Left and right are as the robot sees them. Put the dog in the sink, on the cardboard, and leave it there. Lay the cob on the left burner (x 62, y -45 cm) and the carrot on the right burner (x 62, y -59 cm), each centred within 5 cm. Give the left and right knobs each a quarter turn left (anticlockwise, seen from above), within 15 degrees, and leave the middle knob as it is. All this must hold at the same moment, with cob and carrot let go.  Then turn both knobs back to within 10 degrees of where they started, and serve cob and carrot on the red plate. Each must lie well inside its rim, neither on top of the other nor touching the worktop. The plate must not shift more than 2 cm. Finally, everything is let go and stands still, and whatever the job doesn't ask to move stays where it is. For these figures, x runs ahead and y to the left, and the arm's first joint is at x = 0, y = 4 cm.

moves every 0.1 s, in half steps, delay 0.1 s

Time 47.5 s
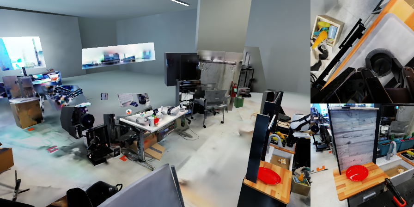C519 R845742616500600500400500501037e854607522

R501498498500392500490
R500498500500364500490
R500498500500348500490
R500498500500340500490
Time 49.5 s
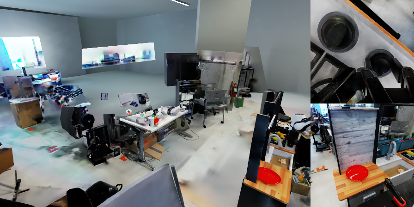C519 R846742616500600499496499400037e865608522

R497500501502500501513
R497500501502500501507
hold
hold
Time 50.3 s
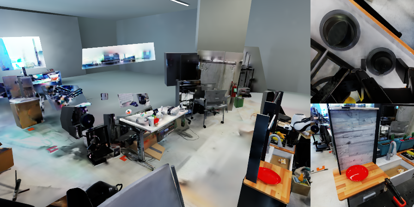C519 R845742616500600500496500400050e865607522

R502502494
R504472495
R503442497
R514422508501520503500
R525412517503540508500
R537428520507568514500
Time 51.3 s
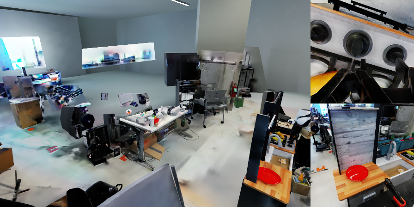C519 R852730624493599509456505410050e869599522

R533488525511600520500
R532484527511600520500
R533484530511600520500
R533484530511600520500
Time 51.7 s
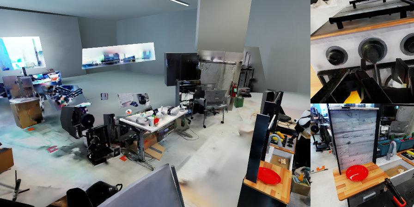C519 R858729628490598519422504438050e870598522

R530484531511598520500
R529488530513598521500
R528492532513598521500
R530504537511594520500
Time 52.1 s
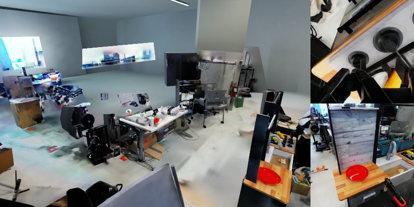C519 R864727634493595531402499482050e868599522

R529516543511590520500
R527536553509562515500
R523552567507538509500
R513548556504518506500
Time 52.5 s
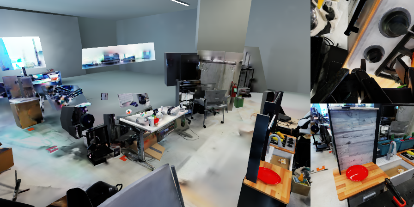C519 R870727638500593537403490524050e863601522

R504540541502510505500
R495528526499506506500
R489516519498506506500
R492510514498504506500
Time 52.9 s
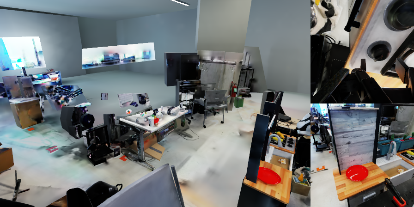C519 R873732643502592540405489530050e863611522

R493508510496504505500
R493504510
R495500511
R497494512
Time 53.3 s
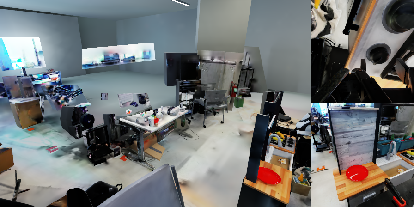C519 R872734644501592538406488531050e863614522

R499494508
R500496504
hold
hold
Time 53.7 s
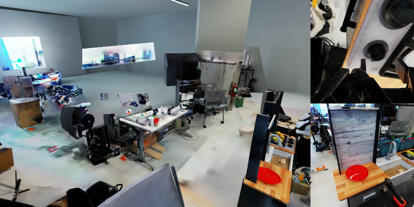C519 R872733645501592539406487532050e863615522

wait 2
R501506498
R501510498
R502516501
R502514501
R502516505
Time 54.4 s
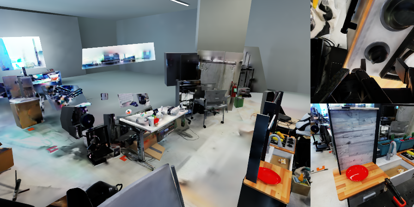C519 R872734645501592538406488532050e864616522

R500516509
R500516511
R502516512
R501518513
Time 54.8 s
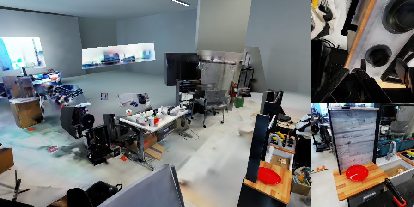C519 R872737645501592538406488532050e864620521

R502514512
R502514512
R502514512
R502514512
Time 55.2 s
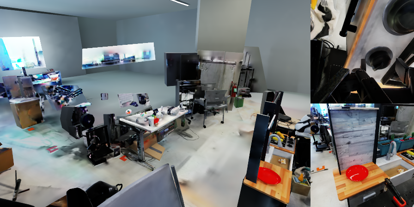C519 R872739646501592538406487532050e864624521

R503514512
R503514512
R503512512
R503512512
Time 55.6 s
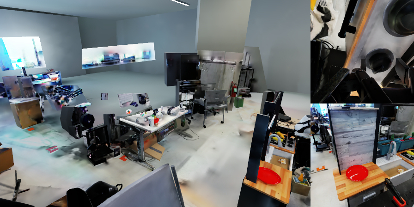C519 R872741647500593538406487532050e865628520

R505512513
R506512511
R507514509e516566474
R500500500500500500500
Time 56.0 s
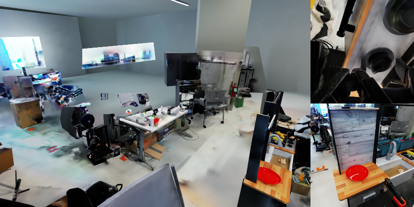C519 R872742648500593538406487532050e866634518

R500500500
hold
hold
R497500497
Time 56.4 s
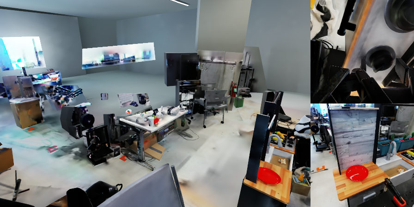C519 R872742649500593538406487532050e867637517

R497500497
R496498494502498496460
R498496490502498494460
R496496489501480487460
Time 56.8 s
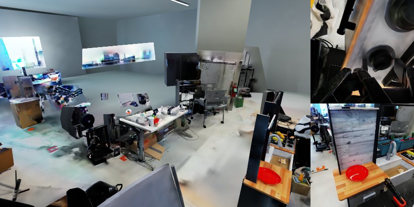C519 R872741649500592539406487531041e867636517

R492498488497462481464
R490498487495434472464
R488500486494416465464
R488500486494416465490
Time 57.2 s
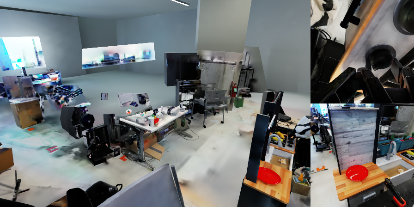C519 R872741649502591541401496514036e867633518

R490502487493422466490
R493502486493444475490
R495502487494462484490
R495504487493478491514
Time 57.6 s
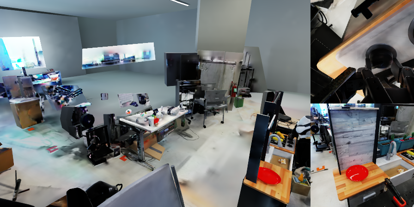C519 R871741649502591541402510482036e868632519

R497504488493486495514
R498504488495522511514
R502500490496556524507
R506498492497588538500
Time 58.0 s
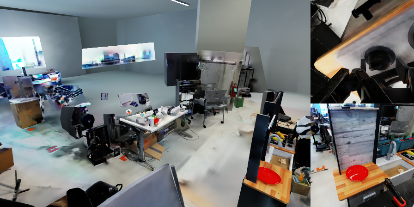C519 R871742648501592540402509483050e868631519

R509496495499602543500
R508494497497578532500
R507492499498550519500
R505494498497524507460
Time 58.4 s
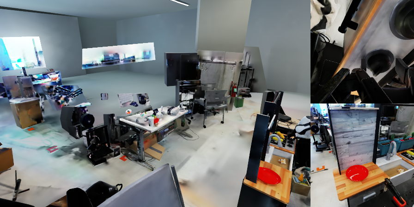C519 R871742647500592540403491521050e867631519

R505496498497512503460
R502496496497488492460
R494498498497468486464
R493498497496440474464
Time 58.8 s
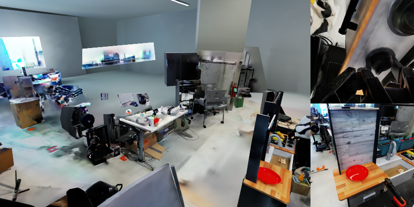C519 R872741648501592540404490526037e867630519

R490498498496418463464
R490498498496418463490
R490498498496422468490
R491498496496444479490
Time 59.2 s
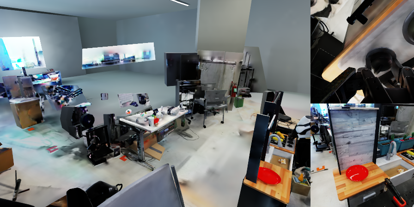C519 R872741648502592539400505494036e867630519

R493500497497464486490
R493500497497478492514
R493500497498486495514
R496500498498522510514
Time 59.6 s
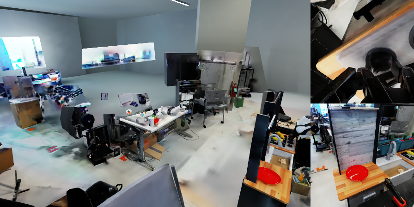C519 R871741648502592539403511479039e868630519

R501500498500556526507
R505498498501588538500
R511496500501604542500
R510494502502580531500
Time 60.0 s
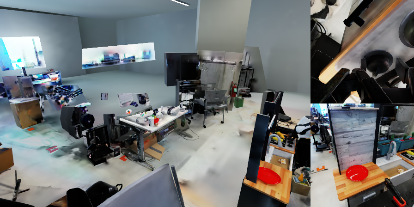C519 R871742647500592538400499504050e867630519

R509492504501550518500
R506494502500526509460
R507494503500514504460
R504496502501490494460
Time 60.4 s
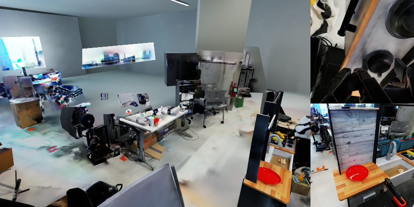C519 R871742647501592539404489528041e867630519

R497496503499468487464
R495498502499440473464
R492498503498418464464
R490498502497418466490
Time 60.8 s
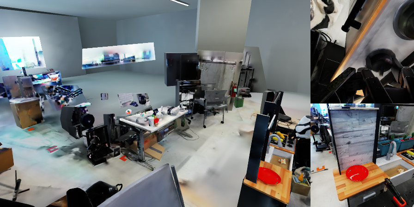C519 R872741647502592539401497513036e867630519

R490498502498422469490
R491498500498446480490
R491498500499464487490
R491500500501478494514
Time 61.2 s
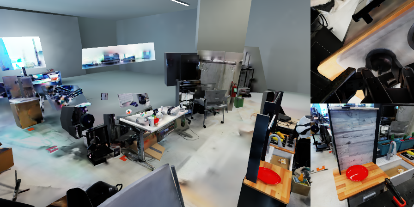C519 R872741647502592538402510482036e868630519

R493500501500486496514
R493500501502490496514
R495500502501492498507
hold
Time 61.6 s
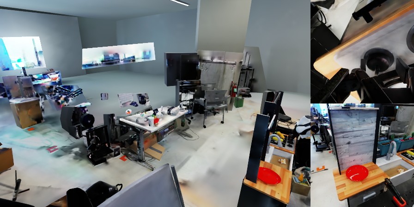C519 R870741647502592538404511476051e868629519

R504498502
R506498501
R506498501
R506498501
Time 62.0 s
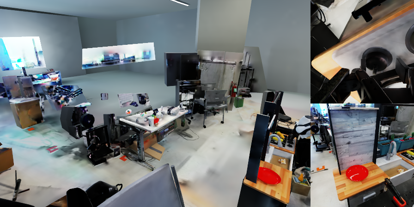C519 R870741647501592538404512474050e868629519

R506498502
R504498502
hold
hold
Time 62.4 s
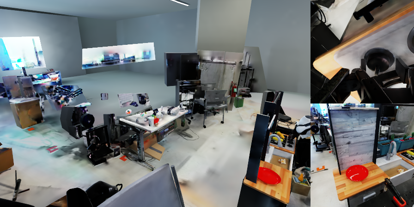C519 R871741647501592538404512474050e868629519

hold
hold
R498498504500500500460
R500498504500500500460
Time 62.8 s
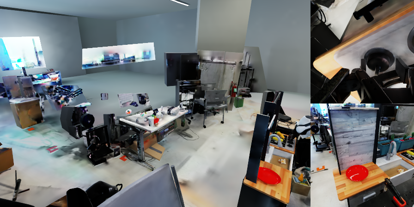C519 R871741647501592539404512474048e868629519

R502498505500522509460
R497502503501542518464
R498502504502572531464
R501502503501590538464
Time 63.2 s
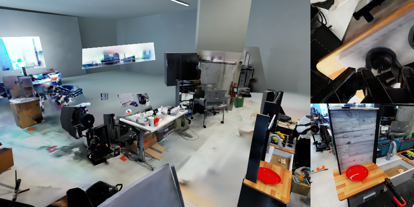C519 R871741647501592539402508484036e868629519

R501502503501590538490
R502502501501584533490
R500504500500560524490
R499504502500540515490
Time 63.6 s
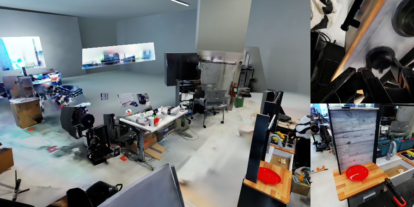C519 R872740647501592539403491523036e867629519

R499504502500524509514
R499504502499514506514
R495504502498474488514
R492504503499436471508
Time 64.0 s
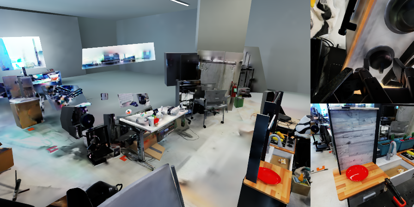C519 R872740647501592539406488531046e867629519

R490504502499402458500
R487504501497386451500
R493504501498414464500
R497504501499446478500
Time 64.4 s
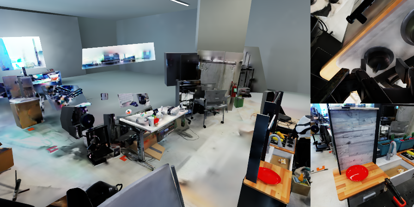C519 R871741647502592539401507489050e867629519

R501504503500474489460
R499504502500488496460
R501504503501514507460
R497504501501536518464
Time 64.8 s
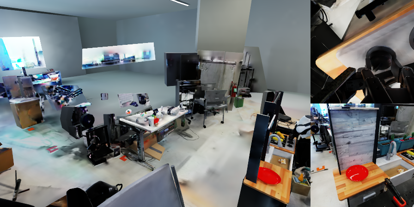C519 R871740647502592539404513475036e868629519

R499504502501566529464
R502504501501586538464
R502506501502586536490
R502506501501580533490
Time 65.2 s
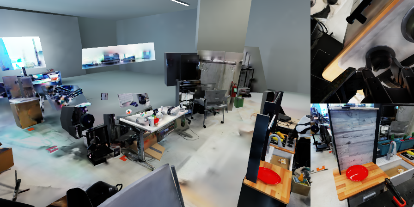C519 R872740648501592539400502499036e868629519

R500506500501556522490
R500506500500536515490
R498508499499518508514
R498508499500510504514
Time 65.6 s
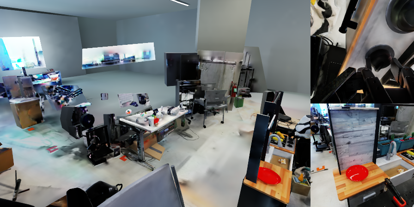C519 R872740648501592539405489529036e867629519

R496508500498472488514
R493508501497434471508
R491506500497402457500
R488506502496386453500
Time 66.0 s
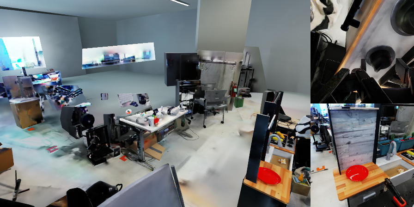C519 R872740648502592539403493522050e867629519

R493504501497414466500
R497504501499446478500
R502504501500472489460
R499504502500486496460
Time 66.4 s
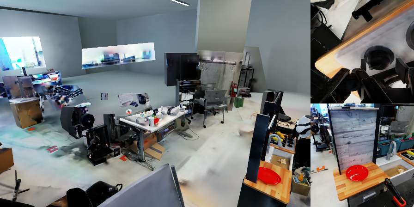C519 R871741647502592539403511478048e868629519

R499504502499512506460
R499504502502534516464
R502504501501562529464
R502504501502584536464
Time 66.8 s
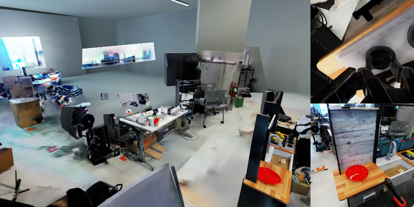C519 R871740648502592539402508485036e868629519

R502506501502584536490
R503506499502578531490
R502506501501554522490
R500508500501534513490
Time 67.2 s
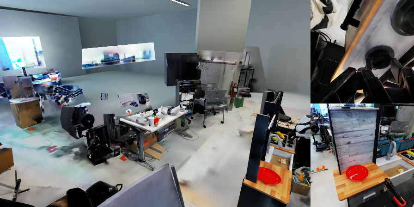C519 R872740648501592539403491523036e867629519

R500508500499516506514
R498508499498508504514
R498508499499504502514
R498506499500502500508
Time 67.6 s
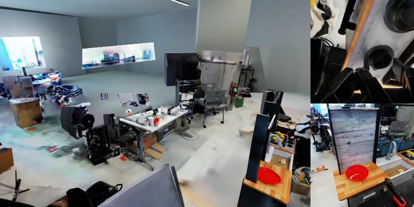C519 R872740648501592539406488532046e867629519

R499504502
R497502503
R496500505
R496500505
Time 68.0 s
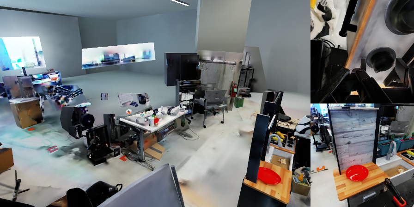C519 R872741647502592539407487533050e867629519

R497500503
hold
hold
hold
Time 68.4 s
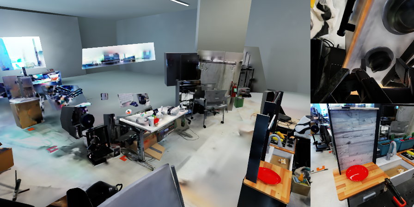C519 R872741648502592539406488533050e866630519

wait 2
R501472487
R500446476
R486432457497482497500
R471424435490462493500
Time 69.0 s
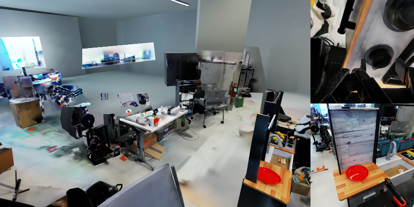C519 R872739648502591540406488533050e866627520

R455438422485436489500
R445454415482416486500
R441470414481404483500
R441482414481398483500
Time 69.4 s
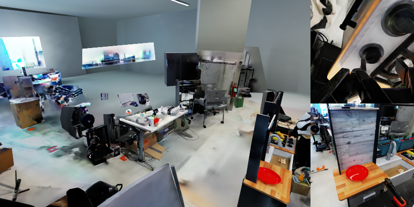C519 R868733643498593536400494508050e867613522

R441486415479396482500
R438484421481396483500
R437482425482396481500
R435480428484396482500
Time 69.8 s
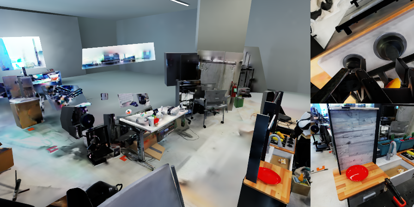C519 R862734634493597524408502462050e871607522

R437480429484394482500
R437480429483394484500
R439480430483394484500
R440478433483394484500
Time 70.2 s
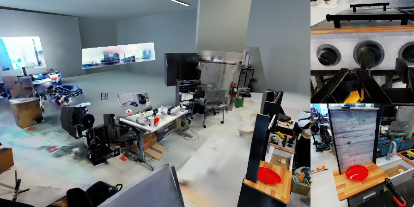C519 R855734626493599512437505423050e871604522

R441478435483396484500
R440478437483396484500
R453478452490424489500
R465478465494450493500
